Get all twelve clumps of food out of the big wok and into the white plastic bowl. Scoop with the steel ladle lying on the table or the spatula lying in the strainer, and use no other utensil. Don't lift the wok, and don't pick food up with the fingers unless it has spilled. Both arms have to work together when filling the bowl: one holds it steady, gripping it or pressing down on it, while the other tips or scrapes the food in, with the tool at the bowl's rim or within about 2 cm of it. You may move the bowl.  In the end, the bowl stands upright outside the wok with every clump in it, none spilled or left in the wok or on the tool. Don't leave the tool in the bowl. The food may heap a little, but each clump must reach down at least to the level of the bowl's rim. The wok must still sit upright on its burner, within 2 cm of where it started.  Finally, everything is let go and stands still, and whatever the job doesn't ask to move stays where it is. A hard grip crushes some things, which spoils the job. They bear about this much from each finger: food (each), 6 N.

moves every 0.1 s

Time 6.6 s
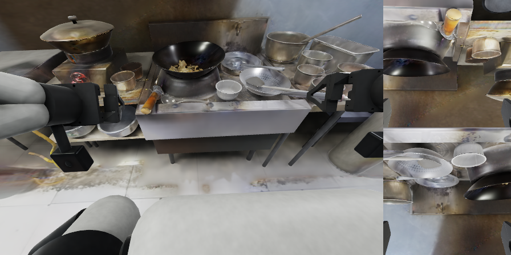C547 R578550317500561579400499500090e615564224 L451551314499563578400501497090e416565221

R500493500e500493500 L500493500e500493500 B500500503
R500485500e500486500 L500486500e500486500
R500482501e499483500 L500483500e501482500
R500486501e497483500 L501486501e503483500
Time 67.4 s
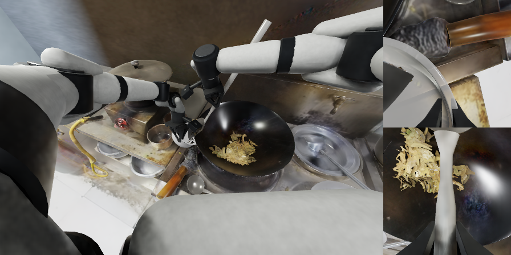C547 R522590361530595501491502600016e569522305 L484629347501593463438471427007e447531299

R497481507503502493490e475474497
R497479510504501495490
R497482509504501497490
R500485507502502496490
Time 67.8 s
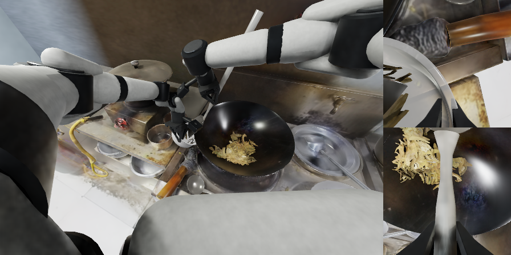C547 R519586362536593503491501600016e562516305 L484629347501593463438471427007e447531299

R500486505501502495490e481482495
R499485506502501495490e479480494
R498484508504500497490
R498488507503500499490
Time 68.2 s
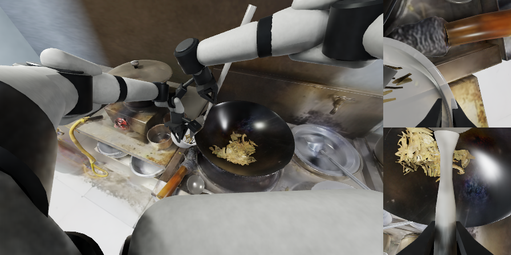C547 R519585361541591502491502600016e556512303 L483629346501593463438471427007e447531299

R501490507
R502491507
R502491506503501500490 L501499501
R502491506503502500490 L501499501
